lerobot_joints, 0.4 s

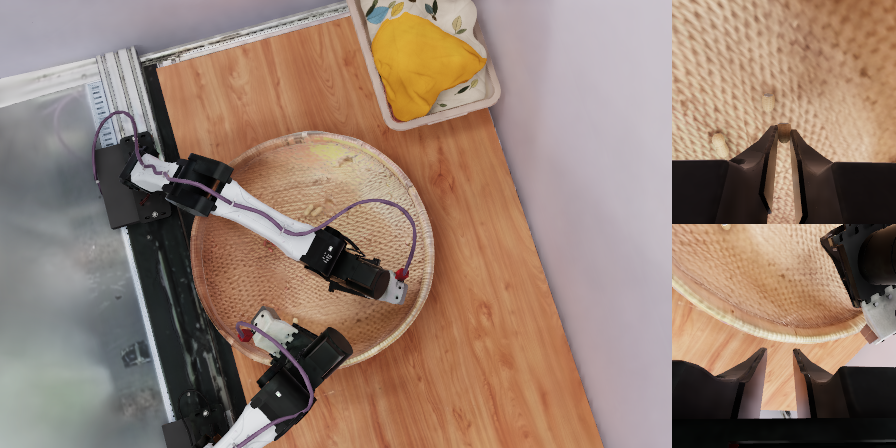R joints 28 81 81 -71 -12 -99, 274 -157 219, 18 34 -92, 74 57 36, 23. L joints -44 128 105 -42 -4 -9, 369 -39 58, 34 -25 -91, -55 -83 2, 12. Camera 282 -125 1493, 6 14 -99, 96 -28 2
{"right_j1.pos": 28.3, "right_j2.pos": 80.6, "right_j3.pos": 81.1, "right_j4.pos": -70.6, "right_j5.pos": -12.0, "right_j6.pos": -99.3, "right_grip.pos": 26, "left_j1.pos": -43.8, "left_j2.pos": 128.3, "left_j3.pos": 105.4, "left_j4.pos": -41.6, "left_j5.pos": -3.7, "left_j6.pos": -9.3, "left_grip.pos": 13}

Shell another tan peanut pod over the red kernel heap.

{"right_j1.pos": 21.5, "right_j2.pos": 87.3, "right_j3.pos": 86.3, "right_j4.pos": -64.3, "right_j5.pos": -14.1, "right_j6.pos": -106.3, "right_grip.pos": 26, "left_j1.pos": -44.7, "left_j2.pos": 129.8, "left_j3.pos": 100.5, "left_j4.pos": -33.5, "left_j5.pos": -5.3, "left_j6.pos": -8.5, "left_grip.pos": 9}
